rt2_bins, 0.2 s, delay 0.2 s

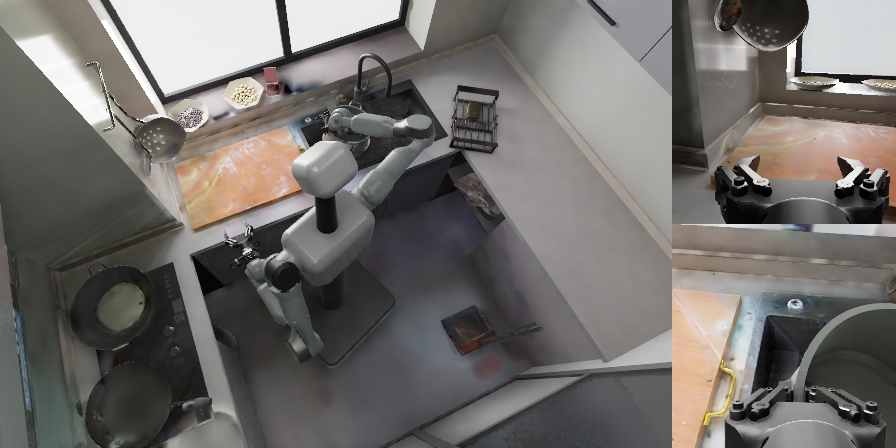R 511 -467 153, 50 -12 -86, -24 -97 -1, 13. L 415 194 173, 95 -19 -24, -19 -98 3, 89. Camera -395 335 1776, 28 -27 -92, -69 -72 0

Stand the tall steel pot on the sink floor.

0 120 87 112 128 128 116 255 128 128 128 128 128 128 0
